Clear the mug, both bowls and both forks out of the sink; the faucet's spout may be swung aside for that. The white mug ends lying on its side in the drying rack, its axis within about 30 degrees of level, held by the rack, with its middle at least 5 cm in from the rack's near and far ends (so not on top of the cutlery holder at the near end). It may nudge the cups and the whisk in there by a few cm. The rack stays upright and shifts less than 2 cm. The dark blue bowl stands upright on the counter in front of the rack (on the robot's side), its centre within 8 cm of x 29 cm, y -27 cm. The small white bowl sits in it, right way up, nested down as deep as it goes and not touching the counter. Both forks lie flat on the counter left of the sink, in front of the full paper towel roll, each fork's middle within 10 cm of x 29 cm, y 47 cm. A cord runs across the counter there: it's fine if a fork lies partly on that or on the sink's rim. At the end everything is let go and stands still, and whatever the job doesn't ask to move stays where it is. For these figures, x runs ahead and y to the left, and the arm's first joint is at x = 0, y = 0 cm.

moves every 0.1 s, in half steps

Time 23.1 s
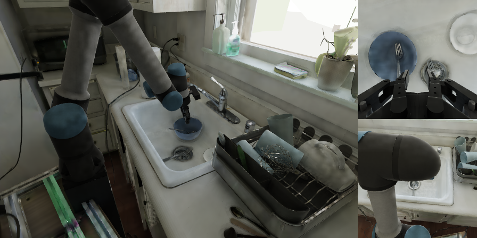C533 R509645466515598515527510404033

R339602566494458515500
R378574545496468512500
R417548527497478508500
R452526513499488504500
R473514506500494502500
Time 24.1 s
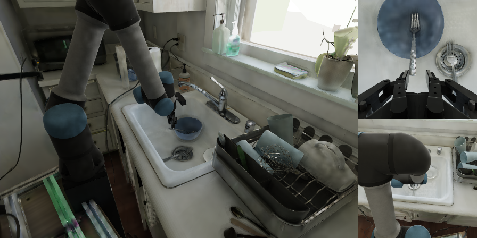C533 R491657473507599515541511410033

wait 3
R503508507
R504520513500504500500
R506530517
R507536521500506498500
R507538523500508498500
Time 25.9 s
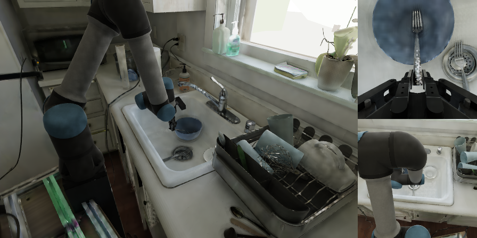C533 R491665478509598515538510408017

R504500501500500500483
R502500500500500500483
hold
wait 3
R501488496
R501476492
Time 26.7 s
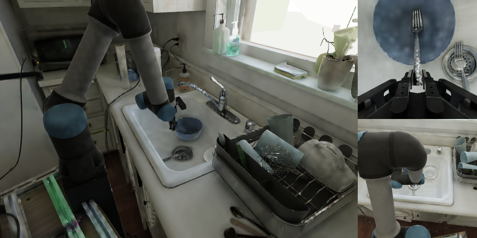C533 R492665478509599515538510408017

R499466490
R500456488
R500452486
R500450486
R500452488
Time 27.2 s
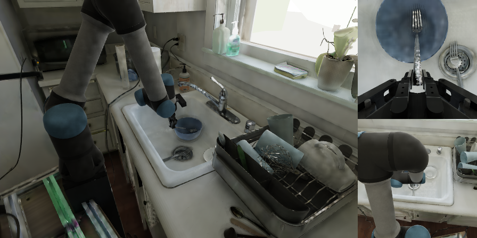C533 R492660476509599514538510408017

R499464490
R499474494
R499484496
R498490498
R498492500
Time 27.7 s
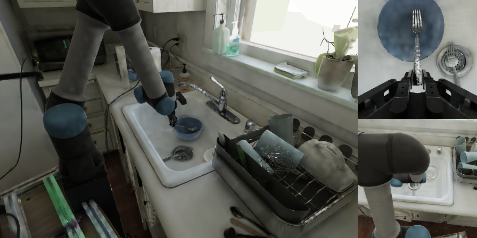C533 R492656475509599514538510408017

R498494500
R498496500
R500496500
hold
hold
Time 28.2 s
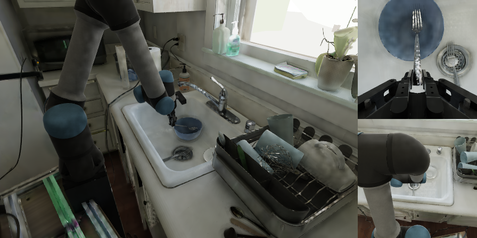C533 R492656475509598515538510408017

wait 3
R491496505
R467482516497500493490
R431458529494498487490
R387430540493496479490
R344400548492494471490
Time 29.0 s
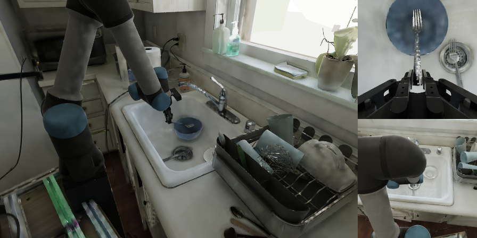C533 R485651478513598513539507408017

R303376547495492463490
R273356536500492456490
R317386522501494464490
R305378506508494461490
R297372489516494460490
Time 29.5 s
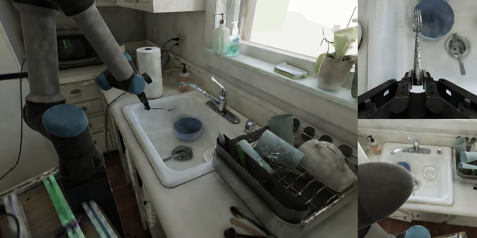C533 R456633483532594513543498410017

R286360471524494457490
R331390470521494467490
R335390456527494467490
R348396446530494472490
R357400439532494474490
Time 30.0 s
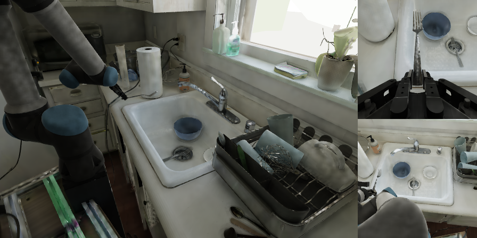C533 R428615478548584525545501411017

R377410440531494478490
R408432448526496486490
R440456465518498490490
R465474477511498495490
R482488487507500497490
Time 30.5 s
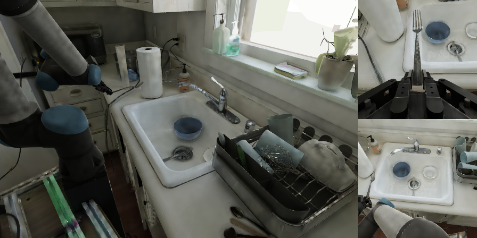C533 R415605471553577536547508412017

R491494493
R496498497
hold
hold
hold
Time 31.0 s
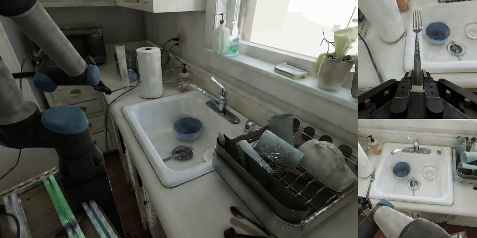C533 R415604471554576537547509412017

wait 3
R499506506498496502490
R495518520495490503490
R490536541493478507490
R486554567490466511490
R483570590490452513490
R480580608492440515490
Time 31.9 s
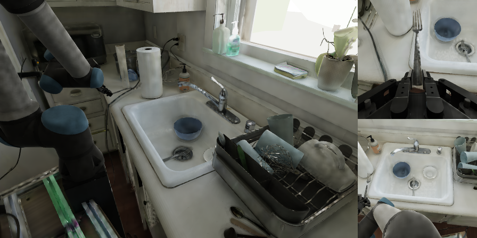C533 R413611478546579540558508419017

R481586618496432514490
R483586621501428510490
R485580615505428507490
R489570604508432503490
R494556586510440499490
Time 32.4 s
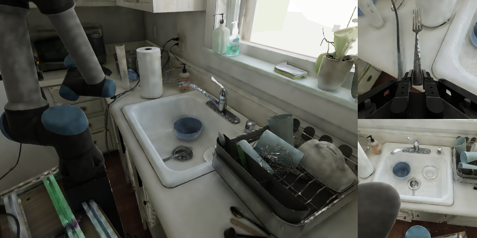C533 R410623495525581553582511444017

R497540562508454499490
R498526540506470499490
R501514524504482499490
R500506514502492500490
R501502508
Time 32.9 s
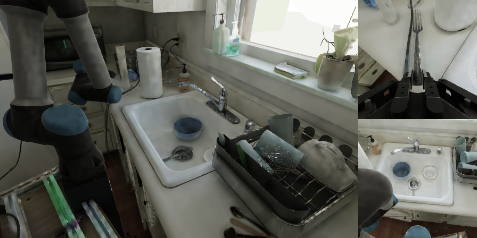C533 R410627501516580558590512459017

R501500506
R501500504
R501500504
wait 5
R504510503
R507520509
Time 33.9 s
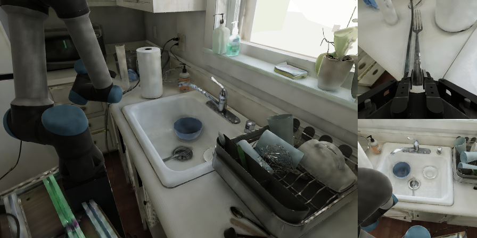C533 R410628501516580559590513459017

R512528514
R514534518
R515536520
R514532518
R510526514
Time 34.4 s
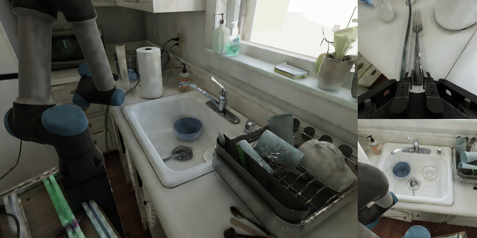C533 R412633504516580558590513459017

R507522509
R503518507
R501516504
R500512502502500498514
R500508502502500498508
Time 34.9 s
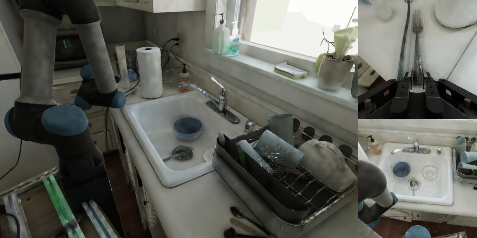C533 R412636505516580558590512459017

R500504500502500498508
R500500500500500500508
R500500500500498500508
hold
hold
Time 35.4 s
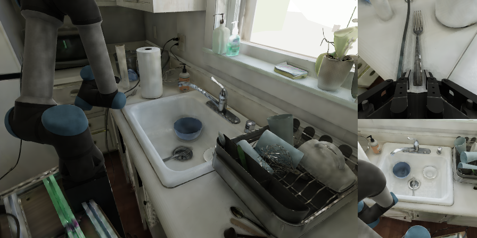C533 R412636505516579559590512459025

hold
hold
hold
hold
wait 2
R498486498500502500511
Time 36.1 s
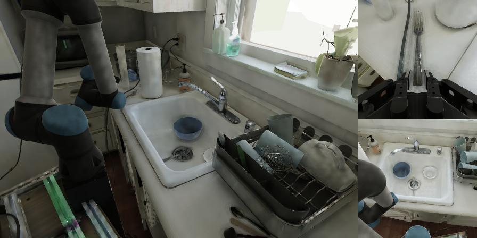C533 R412636505515579559591512460025

R495476493500502500511
R493466491500502500511
R492460489500500500511
R490456488500500500505
R490456488
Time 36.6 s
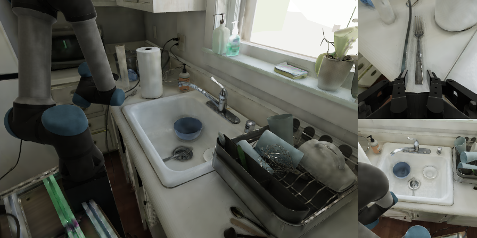C533 R412631504516579559590512459036

R491466491
R493478493
R497488495
R496494497
hold
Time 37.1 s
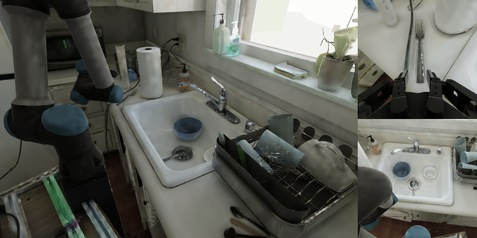C533 R411627503516579559590513459036

hold
hold
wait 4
R514500498500502500500
R551500493496512501500
R606500483491524505500
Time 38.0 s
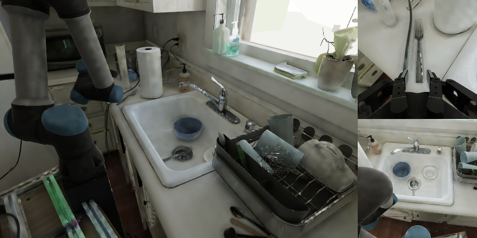C533 R413627502517580558590512458036

R665500465486540510500
R717498440484554514500
R753498411481566518500
R703498420486554514500
R711496397485560518500
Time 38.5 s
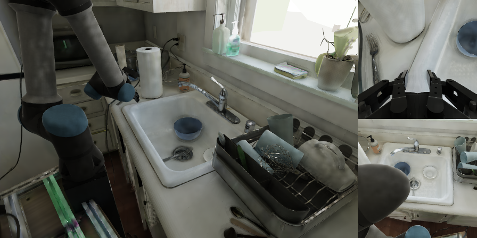C533 R443627494525585546575513435036

R708496376487562520500
R709496356487566522500
R694494346489566523500
R662494356491560521500
R618496384493546517500
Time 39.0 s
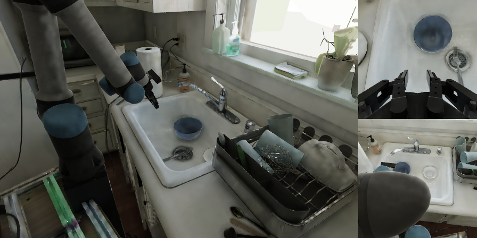C533 R472626474528591531548515414036

R576498422496530512500
R543498454499518506500
R522500475499510504500
R510500487
R505500495
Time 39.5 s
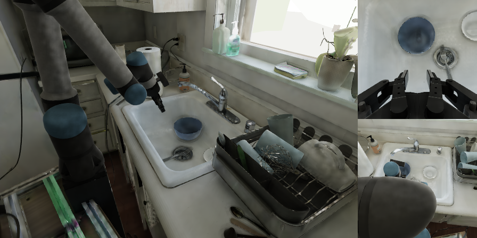C533 R479626466528592527538515409036

hold
hold
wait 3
R512506504500502502500
R539526510497510510500
R578560519493522521500
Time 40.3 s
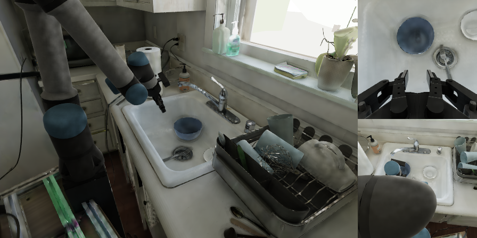C533 R481627466527593526536516408036

R618600525489536533500
R648642525486546542500
R663674519483554548500
R658692511481554548500
R637688504482550544500
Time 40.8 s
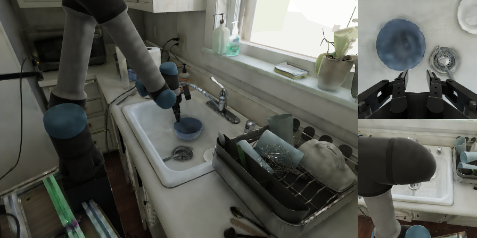C533 R502647470511598515511514402036

R604656497485540536500
R567610496488528525500
R537568495494516515500
R519538497497508508500
R508522497
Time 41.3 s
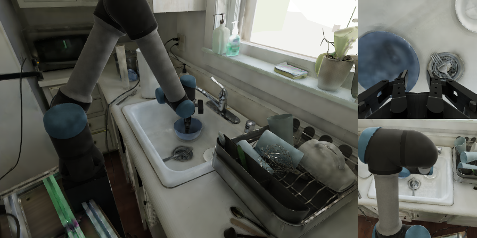C533 R513662469501600509495509401036

R502512498
R500510498
R498506500
R498504500
hold
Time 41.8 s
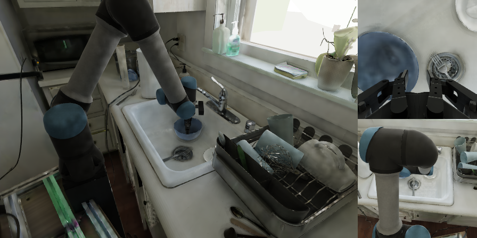C533 R513664469500600509495509401036

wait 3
R500510500
R500522500
R500534502
R502540502
R502542502
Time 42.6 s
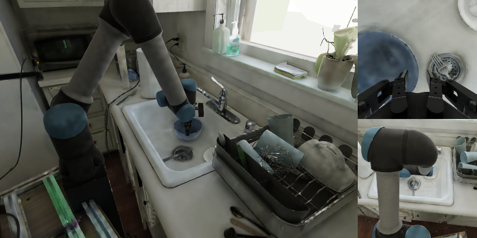C533 R513667469500600509495509401036

R502540502
R502536502
R502530502
R502528502
R502520502500500500464
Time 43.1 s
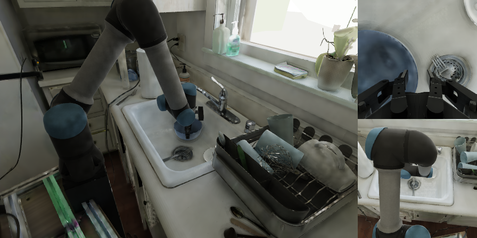C533 R513672469500600509495509401036

R502512502500500500464
R500508502500500500464
R500504500
R500502500500500500472
R500500500500500500487
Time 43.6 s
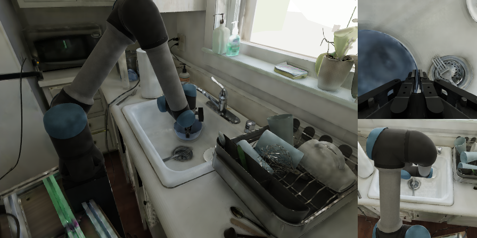C533 R513674470500600509495509401006

R500500500500500500494
R500500500498500500494
R500500500498500500494
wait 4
R500490500
R500478500
R498466500
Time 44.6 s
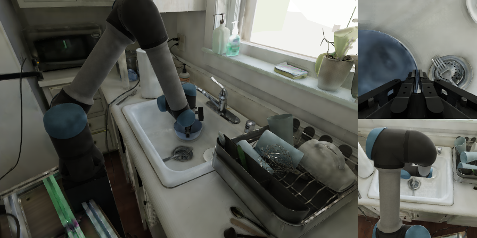C533 R513673470501600509495509401005

R500456500
R500454498
R500464498
R500474498
R498482500
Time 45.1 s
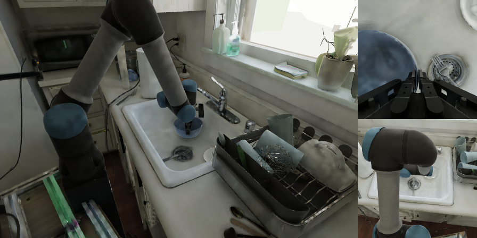C533 R513668470500600508495508400005

R498488500
R500492500
R500494500
hold
hold
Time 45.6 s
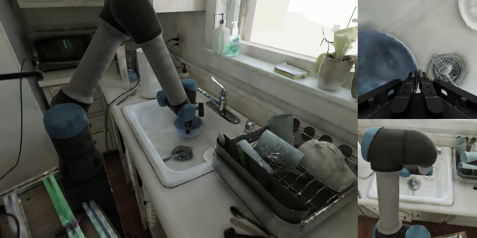C533 R513667470501600508495508400005

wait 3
R503496492
R514476472
R529448439500502502495
R545414399
R553380354499504504495
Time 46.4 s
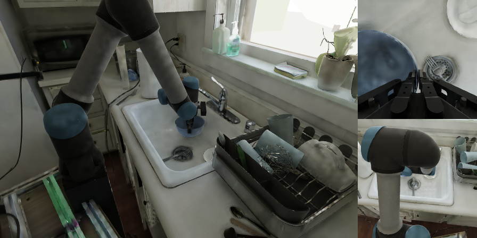C533 R516661464500600508494508400005

R553348312
R539376344
R526360316501504504495
R506346293501504504495
R498376330
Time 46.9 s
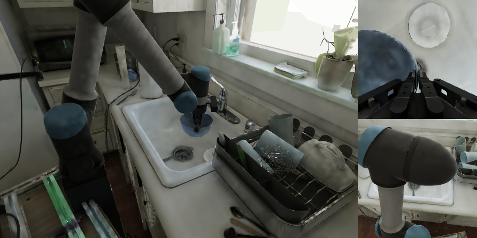C533 R522640437498600508492508401005

R474362302501504504495
R444354288503506505495
R448384329503504505495
R417376316505506505495
R389378318506506503495
